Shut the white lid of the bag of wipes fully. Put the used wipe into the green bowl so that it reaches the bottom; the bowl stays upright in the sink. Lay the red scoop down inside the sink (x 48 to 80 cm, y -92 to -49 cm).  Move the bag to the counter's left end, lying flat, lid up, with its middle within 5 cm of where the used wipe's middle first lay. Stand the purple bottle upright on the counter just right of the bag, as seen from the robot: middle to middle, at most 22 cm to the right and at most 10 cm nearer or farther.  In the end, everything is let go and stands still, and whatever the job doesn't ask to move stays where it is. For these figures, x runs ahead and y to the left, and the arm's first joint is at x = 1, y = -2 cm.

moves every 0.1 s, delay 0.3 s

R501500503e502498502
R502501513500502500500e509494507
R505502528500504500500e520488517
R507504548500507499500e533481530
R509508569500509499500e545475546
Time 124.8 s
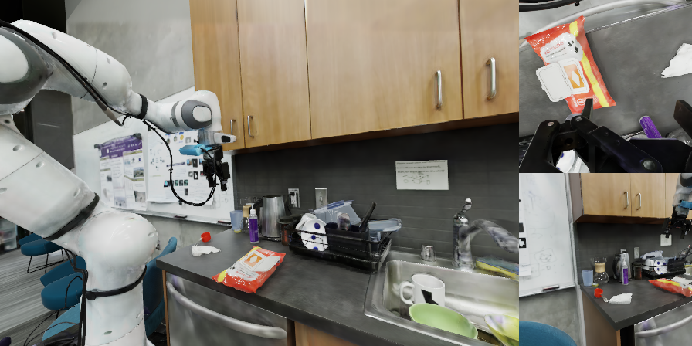C501 R459517445503598518435488575089e395457332

R508514587500510499500e554473562
R504522603500511499500e558475579
R497532614500512499500e557481593
R488542623501513499500e552489605
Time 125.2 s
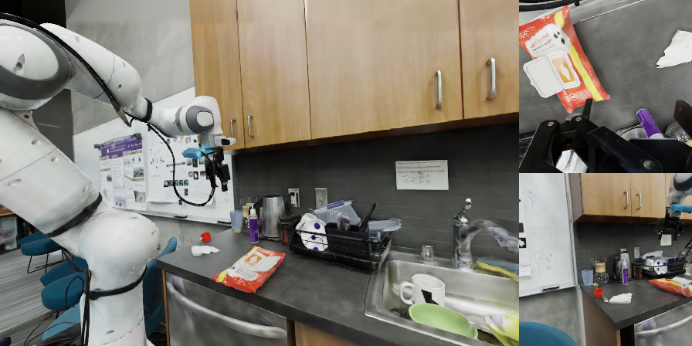C501 R459519459505598520440487579089e402453340

R477552627502513500500e544500612
R483539593501509500500e530504586
R476545591502509500500e521513586
R467549591503509499500e513521586
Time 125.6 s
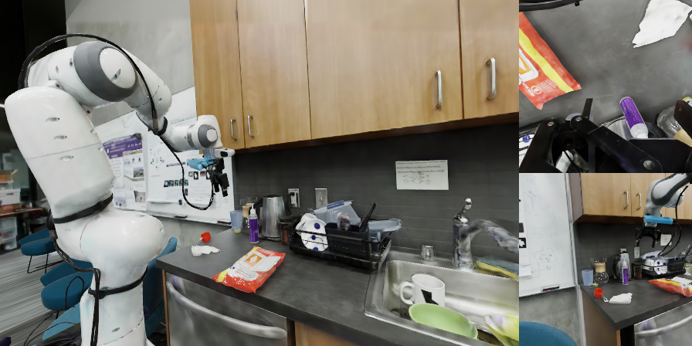C501 R454528486508597522448486584089e414448358

R452559596505509499500e506528590
R440568593505508500500e499535591
R440570583505507500500e493540585
R448563569504507500500e489539572
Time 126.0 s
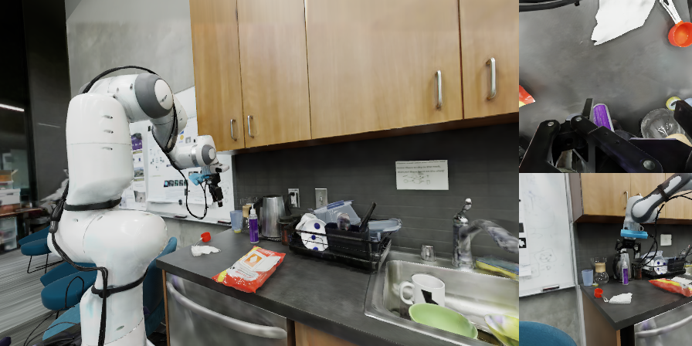C501 R444544512509597523455483588089e420451383

R461549555504506500500e489535556
R477530541503504499500e491526538
R492513528503503499500e495516522
R502501519503502499500
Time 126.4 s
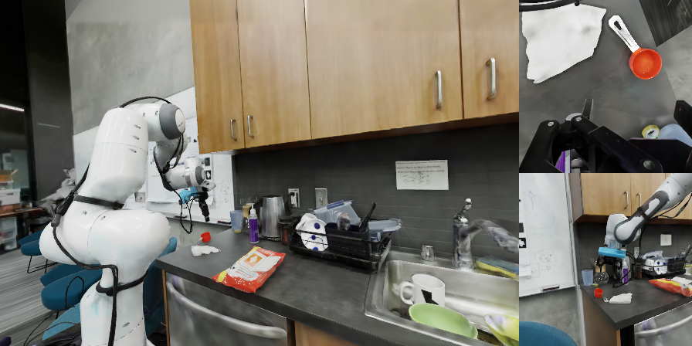C501 R421567534509596526461479590089e418460405

R506495513502502499500
R506494509502502498500
R504496508
R503497507
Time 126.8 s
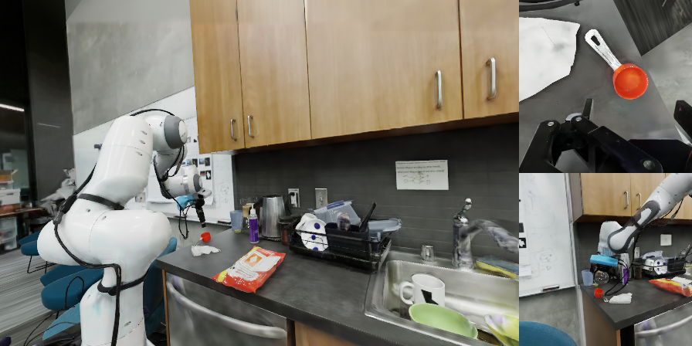C501 R418572539509596527462478590089e416465412

R502498506
R502500504
R501501502
hold
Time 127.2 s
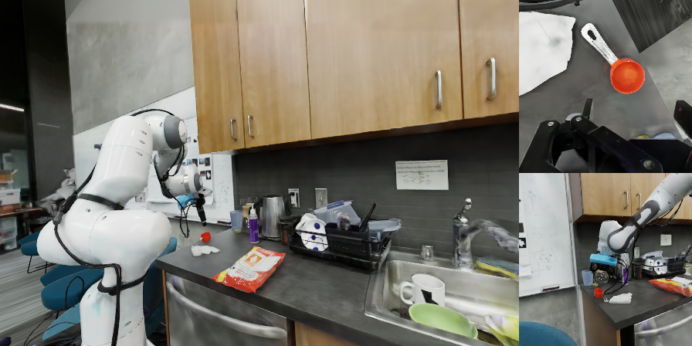C501 R418570540510595528463477590089e416465412

hold
hold
hold
hold
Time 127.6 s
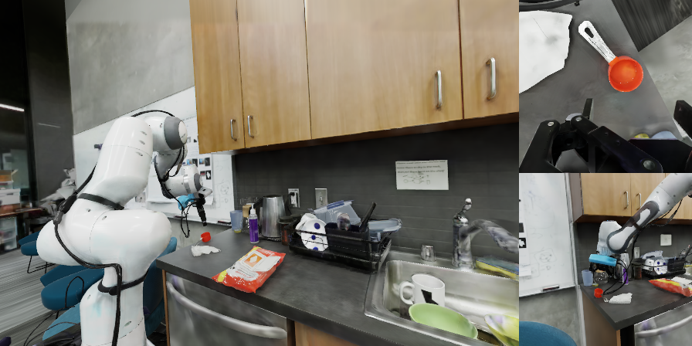C501 R419571541511595528463477590089e416466413

R498513505500500500487
R495526511500500500487
R495526511500500501490
R497531511
R500529510
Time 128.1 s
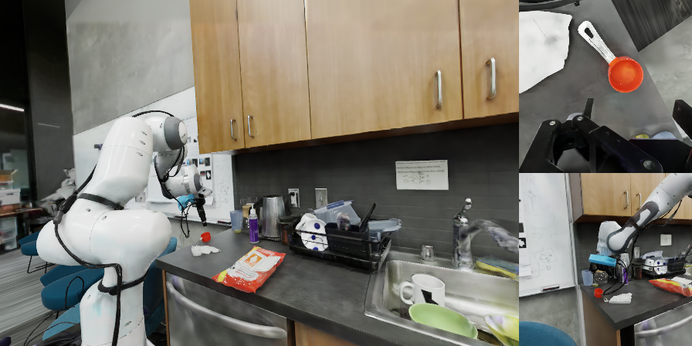C501 R418573541511595528463478590077e416467414

R501527509
R501520507
R501516506
R501513506
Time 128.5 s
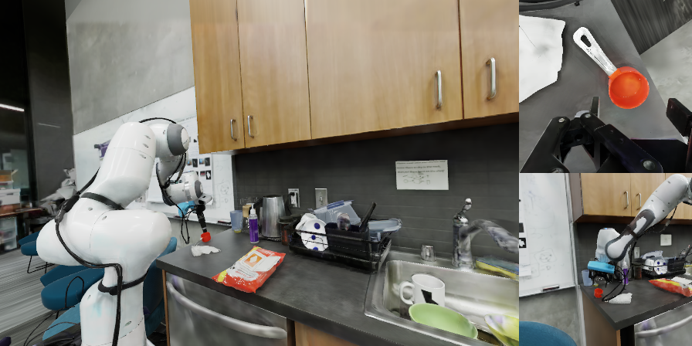C501 R418581543511596527463478590076e416470418

R501512505
R501509505
R501509504
R501508504
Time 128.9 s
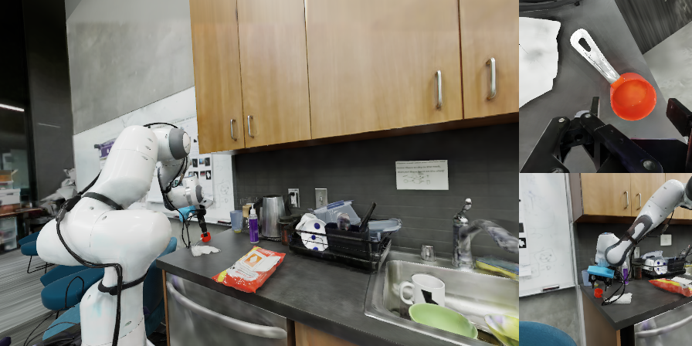C501 R418587544510596527463478590076e416473421

R501509504
R501509504
R501508504
R500505503
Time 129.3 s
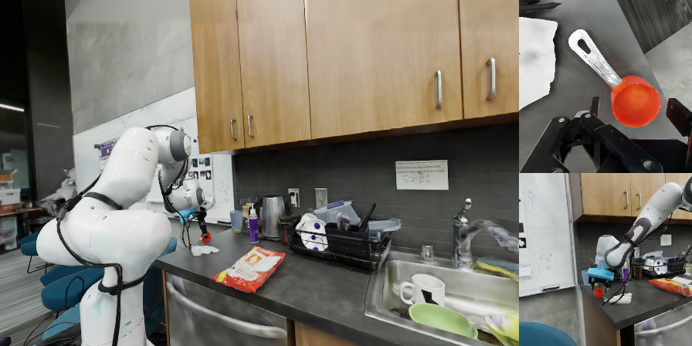C501 R418589545510596527463478590076e416475422

R500502503
R500500502
R500499502
hold
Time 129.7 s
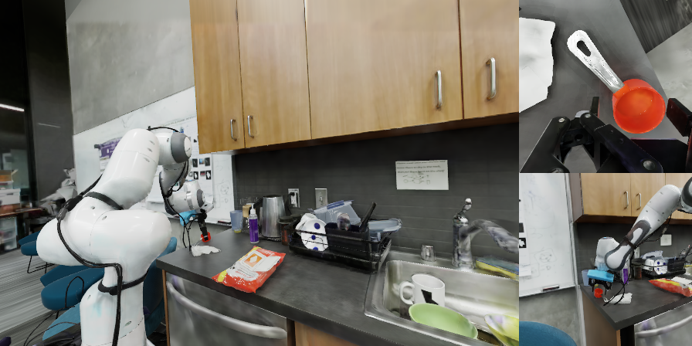C501 R418592545510596527463478590076e416476424

hold
hold
hold
hold
R501501500500500500460
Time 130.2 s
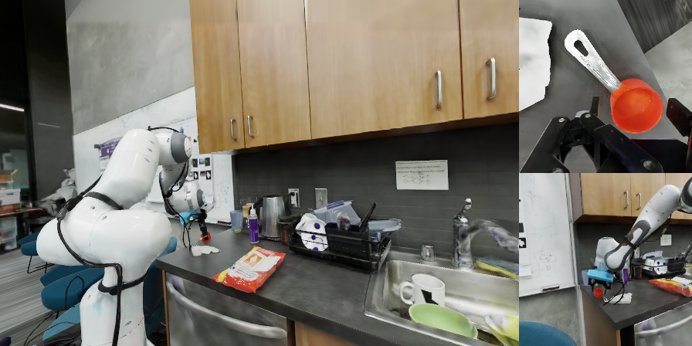C501 R418591546510595528463477590076e416476424

R501500500500500500460
R500500500500500500460
R500500500500500500460
R500500499500500500460
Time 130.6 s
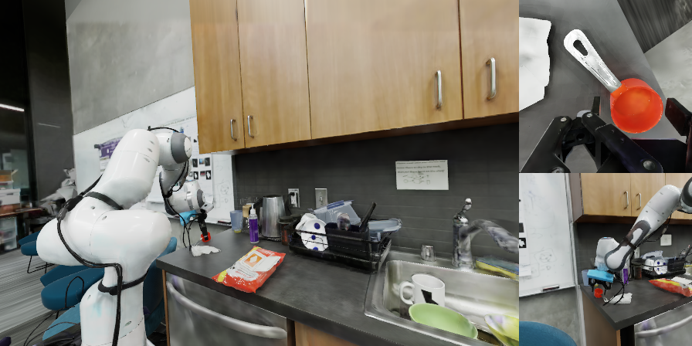C501 R418592546510595528463477590069e416476424

R500500499500500500460
R500500499500500500460
R500500499500500500460
hold
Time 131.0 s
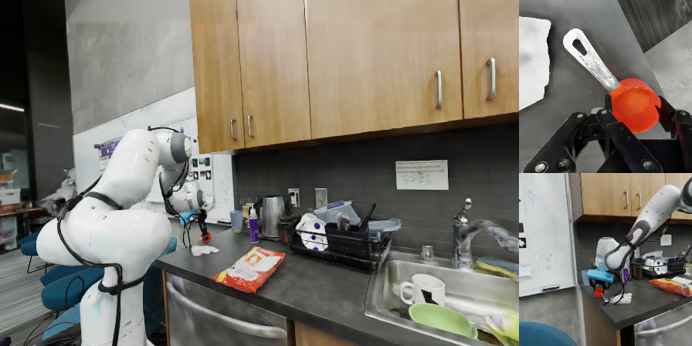C501 R418592546510595528463477590052e416476424

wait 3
R499486497
R498473495
R498453489
R497437481
R496431465
R494431452497500500490
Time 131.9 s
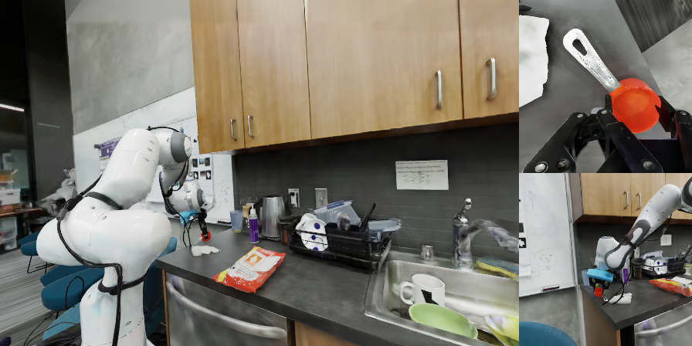C501 R418589546510595529463476590052e416475422

R493439438496499500490
R493446429496499501490
R493453423497499501490
R494456420497499501490
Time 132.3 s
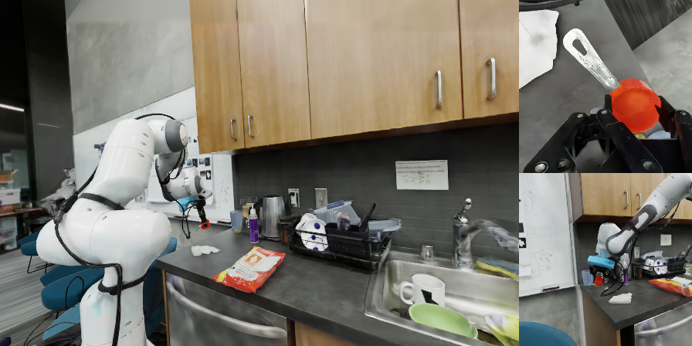C501 R418568541512594531464475590052e416465411

R495470437497499501490
R495470437497499501490
R494468435497499501490
R494464430497499501490
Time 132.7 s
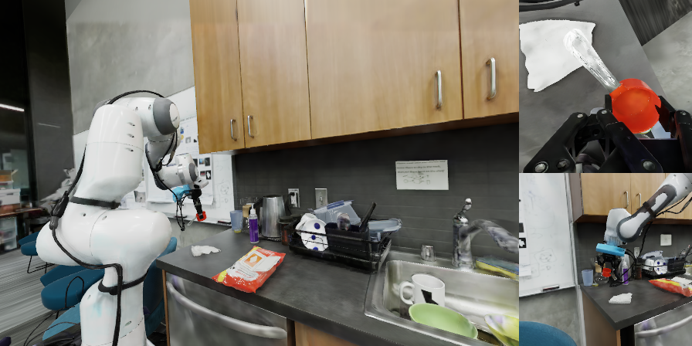C501 R418555525512595531464475590052e416455394

R493459425497498501490
R493459426498498501490
R493461428498498502490
R493474445498498502490
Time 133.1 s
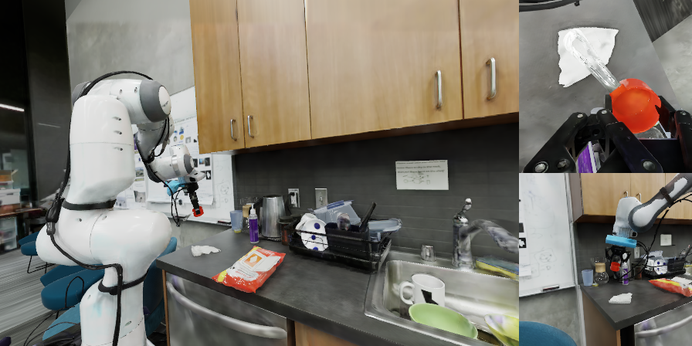C501 R418547513512595530464476590052e416450380

R493487462498498502490
R492497476497497502490
R492503485497497502490
R493504489497497502490
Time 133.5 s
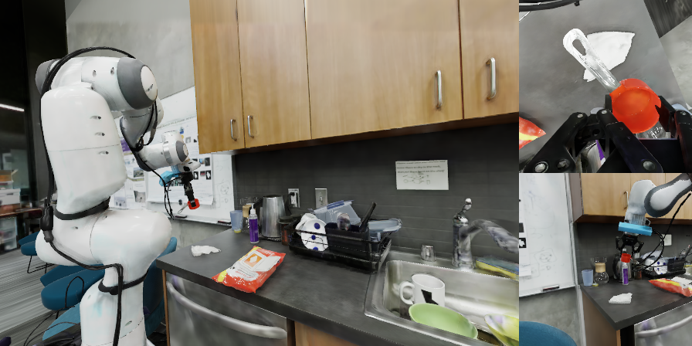C501 R419535497513594530465476591052e417448362

R493502490497497502490
R494500492498498502490
R497498494
R499498496
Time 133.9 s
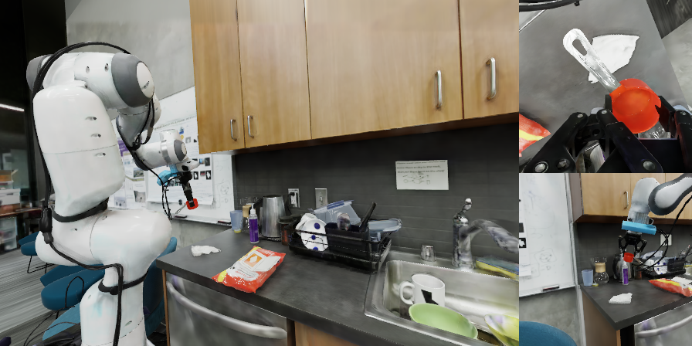C501 R418536494512595529464477590052e417448359

R501499497
hold
hold
hold
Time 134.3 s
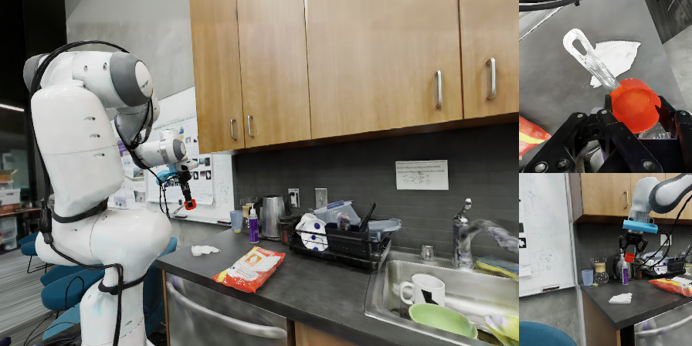C501 R416535493510595529463477590052e417448358

hold
hold
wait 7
R503500502e500500502
R516500504500503499490e499500503
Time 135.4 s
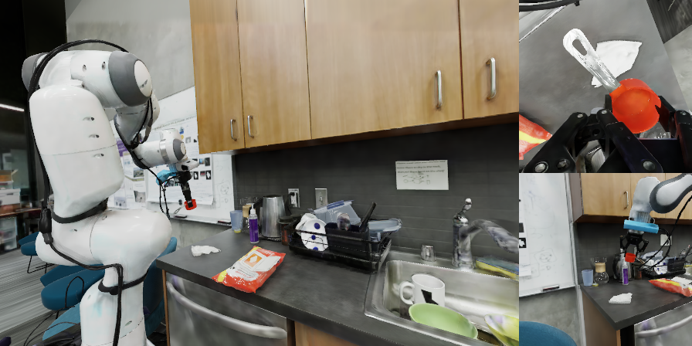C501 R417535492511595528464477590052e417448357

R535499505501506498490e499500505
R558499506501509497490e498500507
R580498506502512495490e499500510
R601497503503515494490e499499512
R618496497503517492490e501499515
R632496488502519491490e503500518
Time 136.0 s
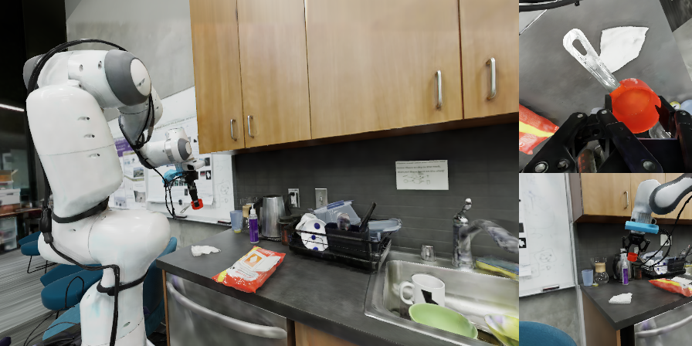C501 R431535492514595528472477593052e416448357

R642496475501521490490e505500519
R601497482501514493490e506500517
R605497471501515493490e508500516
R615496456500518492490e510500516
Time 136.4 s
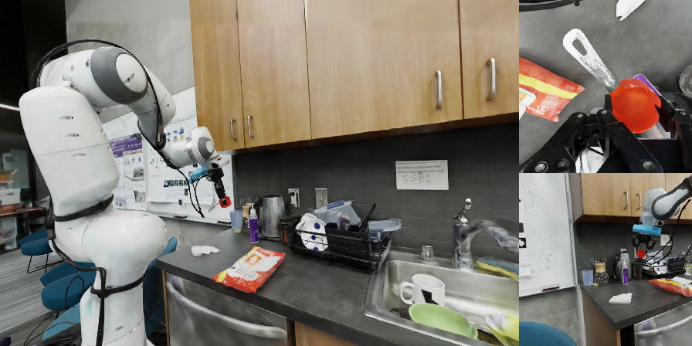C501 R469534486526593525490476597052e416448359

R637494432499522490490e513500515
R604495448499516492490e512500513
R602496436498516492490e514501512
R602496421497518491490e516501511
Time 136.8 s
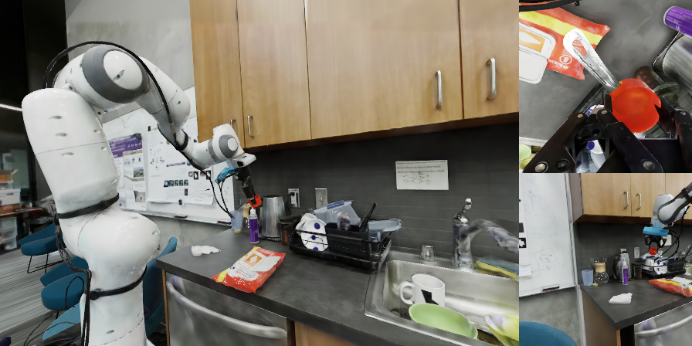C501 R504533471536591519509476597052e417448362

R613495395496521490490e518501509
R584496421497515493490e516501507
R577496414497515493490e517501506
R571496406496516493490e518502504
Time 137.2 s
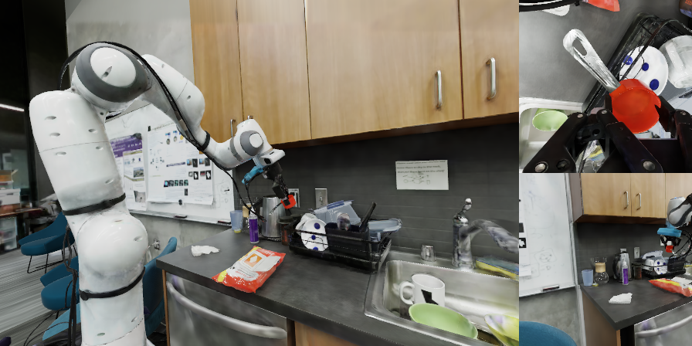C501 R536532445545589509527477593052e419448364

R572495386495518493490e519502501
R566495377494518493490e519502500
R555495382494516494490e519502498
R543496396495514495490e518502497
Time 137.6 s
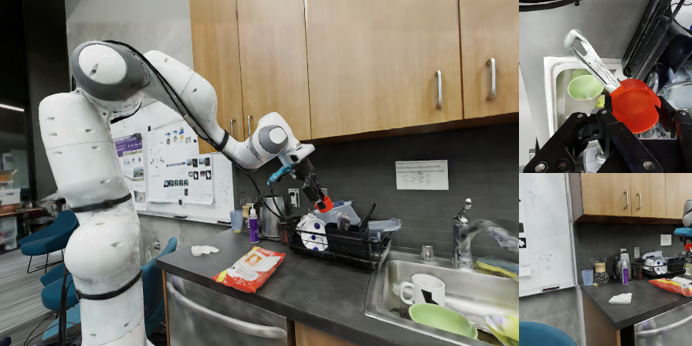C501 R555532418550587499541478588052e422448364

R533496415495511495490e516502497
R525497436496508496490e514502498
R518497459497504497490e511502498
R514498482498501498490e509501500
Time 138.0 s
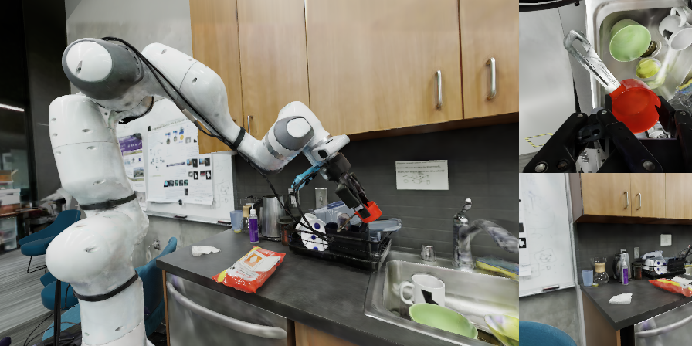C501 R571531376552584483558480579052e425448363

R511498496498499498490
R510498503498499498490
R510498503498498498490
R510498502
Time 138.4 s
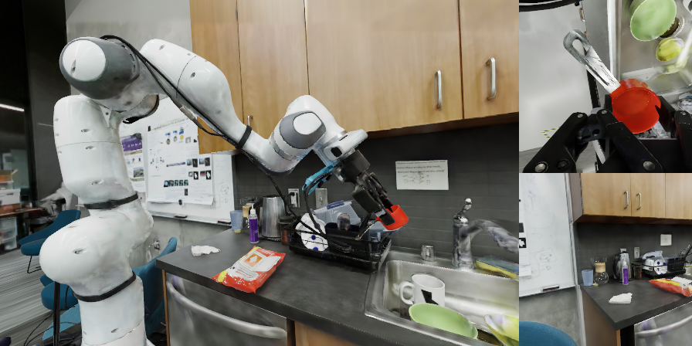C501 R573530365552583480562480576052e427448363

R510498501
R508499501
R506499501
R504500501
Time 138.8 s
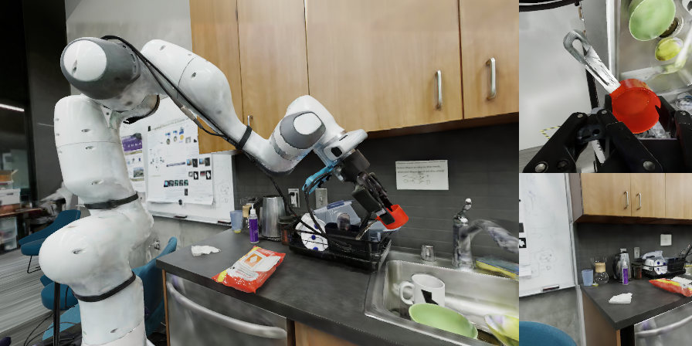C501 R573530366553583480561480577052e427448363

R501499500
R500499500
hold
hold
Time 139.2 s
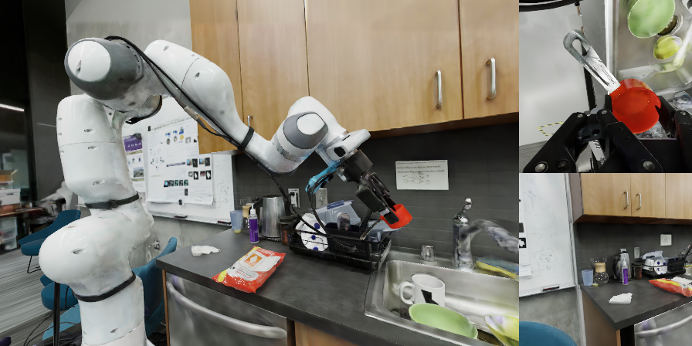C501 R575530366554582479560481578052e429449363

hold
hold
R510510500
R521519501
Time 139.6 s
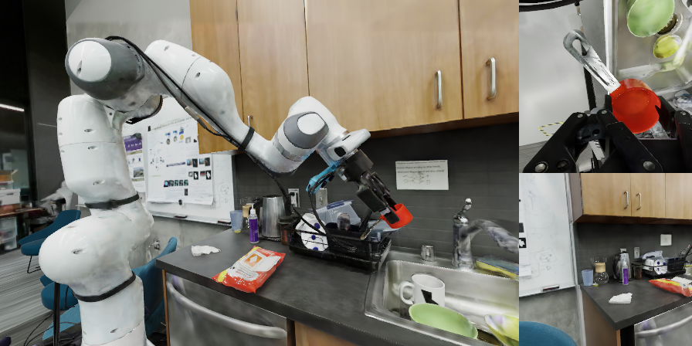C501 R576530366554582479560480577052e429449363

R527524501
R535529501
R539531501
R543532501
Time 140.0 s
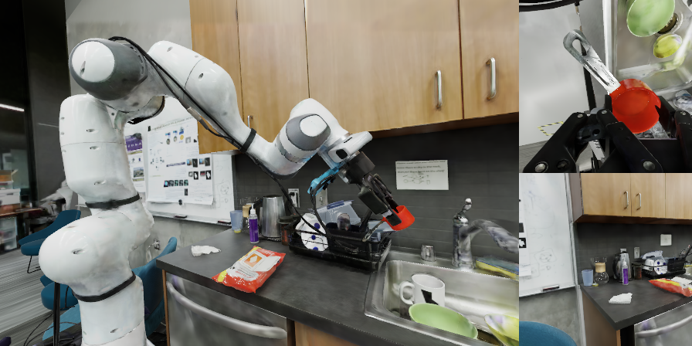C501 R578533366554582479560480577052e433450363

R535525501
R536525501
R538525501499499500490
R541528500
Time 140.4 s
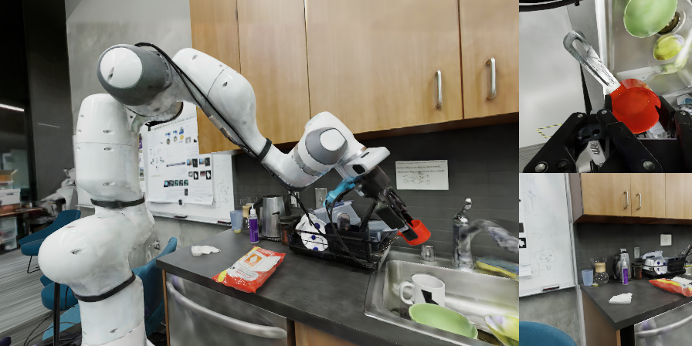C501 R588542367553582479560480577052e444453363

R534523500
R536525500
R538525499
R542527499
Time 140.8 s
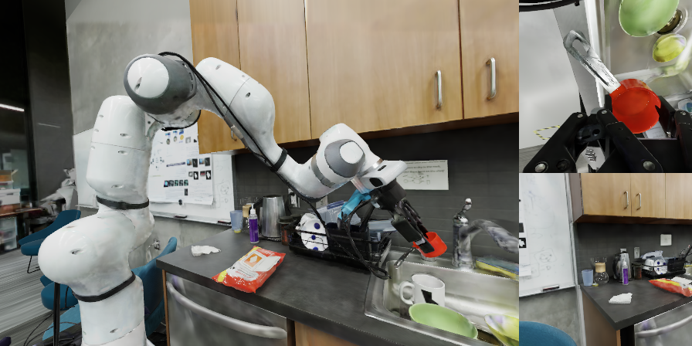C501 R596549367553582479560481578052e454457364

R535522499
R537524500
R539525500498499499490
R543527500
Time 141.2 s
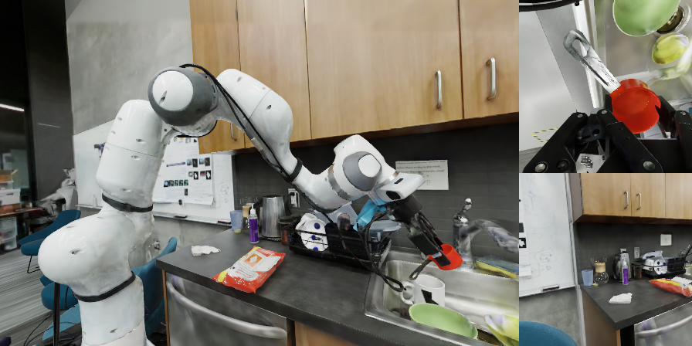C501 R605557368553582480560481578052e464463364

R536522500
R537524500
R539525501497499499490
R543527501497499499490
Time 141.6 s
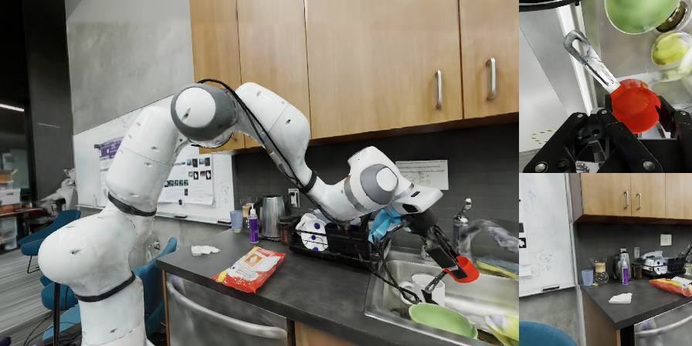C501 R615566368553582480560481578052e474472364

R536522501497498499490
R534526501497498500490
R534529500497498500490
R533530500497498501490
